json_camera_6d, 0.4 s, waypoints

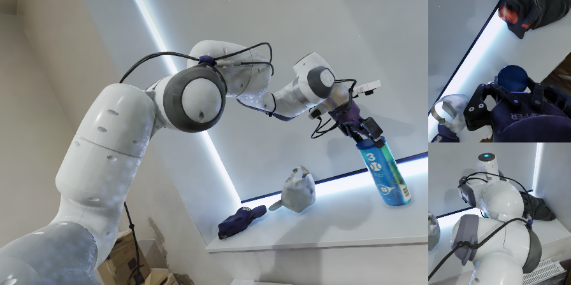R 496 7 673, 65 76 6, 0 8 -100, 77. Camera 410, -45 -89 3
{"arm": {"position": [0.496, 0.007, 0.673], "rotation": [0.757, -0.651, -0.049, 0.000, 0.076, -0.997], "gripper": 0.077}}

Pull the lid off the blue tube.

{"arm": {"position": [0.490, 0.009, 0.680], "rotation": [0.778, -0.625, -0.061, 0.080, 0.196, -0.977], "gripper": 0.038}}
